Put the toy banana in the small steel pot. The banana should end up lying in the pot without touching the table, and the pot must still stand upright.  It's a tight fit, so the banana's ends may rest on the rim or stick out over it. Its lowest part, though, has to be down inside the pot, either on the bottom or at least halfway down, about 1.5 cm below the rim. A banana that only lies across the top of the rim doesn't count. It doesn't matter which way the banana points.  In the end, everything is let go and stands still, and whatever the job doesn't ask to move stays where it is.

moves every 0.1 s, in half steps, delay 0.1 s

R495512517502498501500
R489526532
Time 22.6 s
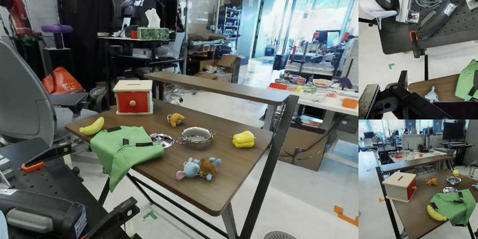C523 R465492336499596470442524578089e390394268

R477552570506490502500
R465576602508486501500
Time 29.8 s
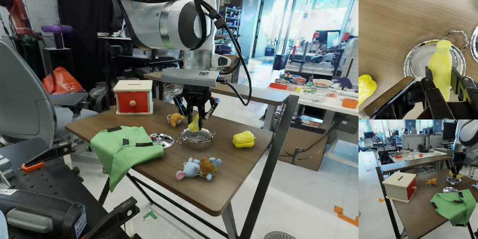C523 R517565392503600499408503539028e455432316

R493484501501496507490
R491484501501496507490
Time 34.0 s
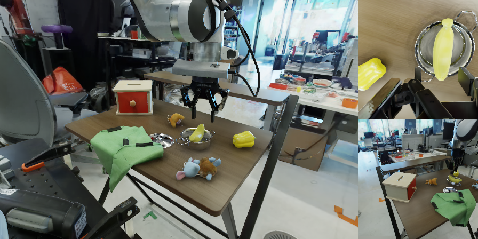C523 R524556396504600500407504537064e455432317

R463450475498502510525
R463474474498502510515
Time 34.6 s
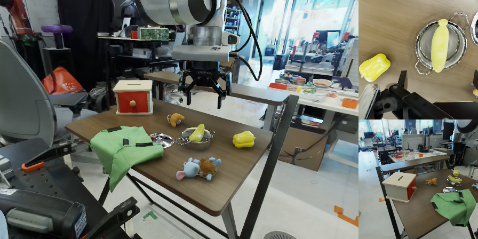C523 R522552395503600500407503538088e454429315

R473484482501500509500
R478486484
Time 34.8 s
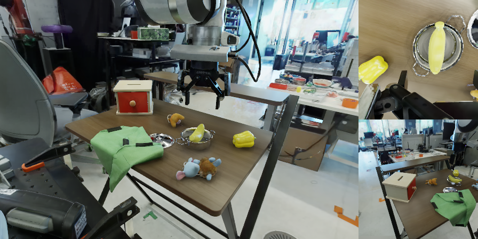C523 R520551394500600500407500538088e453427314

R487490490
R495498496
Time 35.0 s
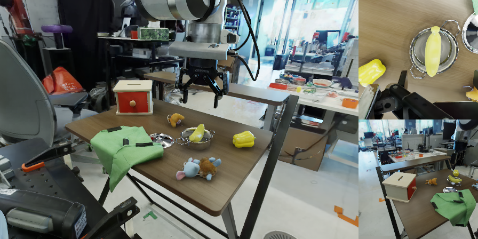C523 R519549393499600500408500538088e453426313

hold
R501506503
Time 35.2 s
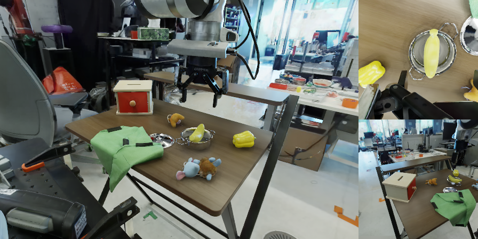C523 R518549393499600499407499538088e453426313

R505506504
R505504504
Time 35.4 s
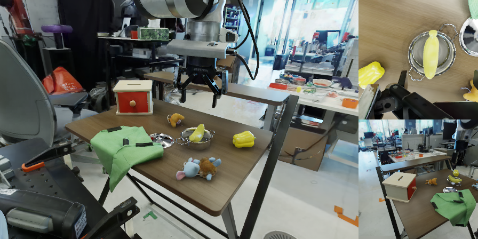C523 R518549392499600499407499538088e453426313

R507504505
R507504505
R507504505
R507504505
R507504505
R507504505
R507504505
R505502504
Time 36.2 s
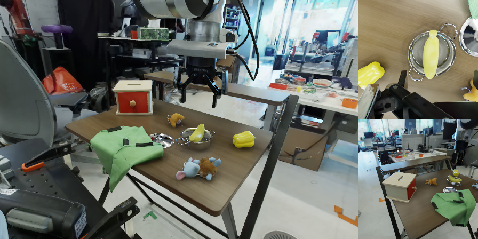C523 R519550393499600500407499538088e453426313

R503502503
hold
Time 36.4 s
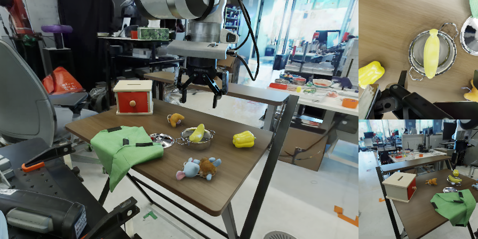C523 R519550393499600500407499538088e453426313

hold
hold
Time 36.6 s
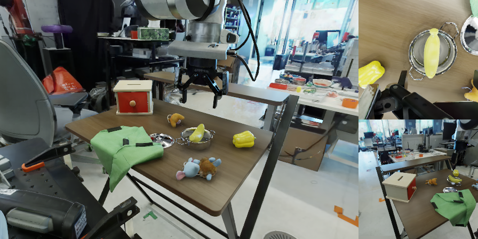C523 R519550393499600500407499538088e453426313

hold
hold
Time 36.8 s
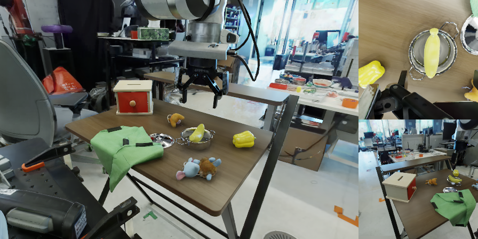C523 R519550393499600500407499538088e453426313

hold
hold
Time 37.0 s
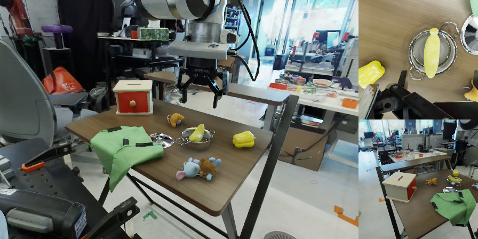C523 R519550393499600500407499538088e453426313

done
